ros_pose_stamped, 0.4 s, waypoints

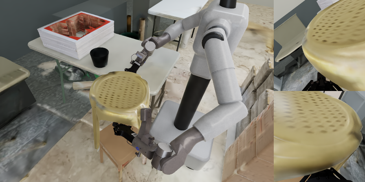R 378 305 829, 14 88 -46, 95 0 30, 0. L 266 598 837, 94 -27 -19, -33 -79 -51, 0. Camera 2 953 1483, 30 -65 -70, -89 -46 5
right_pose: {position: {x: 0.3784, y: 0.3053, z: 0.8294}, orientation: {x: -0.546, y: -0.657, z: -0.447, w: 0.265}}
right_gripper: {position: 0.0000}
left_pose: {position: {x: 0.2660, y: 0.5980, z: 0.8373}, orientation: {x: -0.708, y: 0.309, z: -0.629, w: 0.087}}
left_gripper: {position: 0.0000}

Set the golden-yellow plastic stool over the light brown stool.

right_pose: {position: {x: 0.3765, y: 0.3001, z: 0.7795}, orientation: {x: -0.552, y: -0.684, z: -0.422, w: 0.222}}
left_pose: {position: {x: 0.2664, y: 0.5906, z: 0.7937}, orientation: {x: -0.719, y: 0.335, z: -0.601, w: 0.103}}
